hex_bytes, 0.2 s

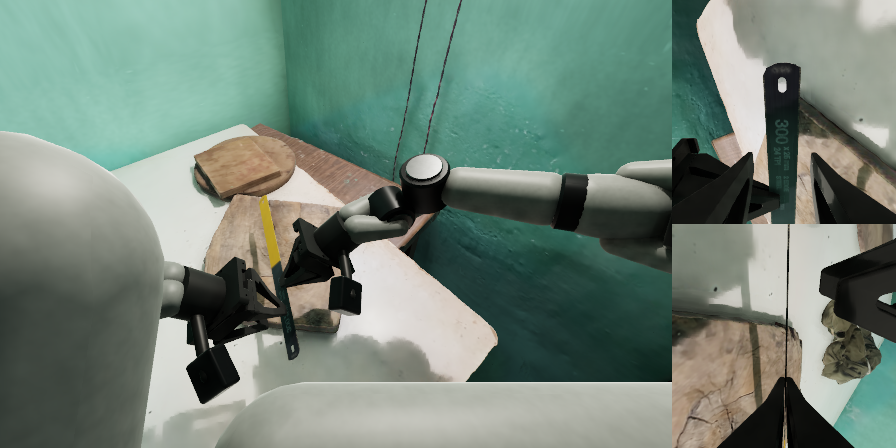R -75 427 291, -71 67 -21, -64 -74 -19, 1. L -89 413 223, 64 74 18, -72 67 -20, 36. Base. Camera 546, 0 72 69, 100 0 0

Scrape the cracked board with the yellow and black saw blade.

8007DE80E8187F87ECFFF6EB86E74B7BC79D808D09800800800
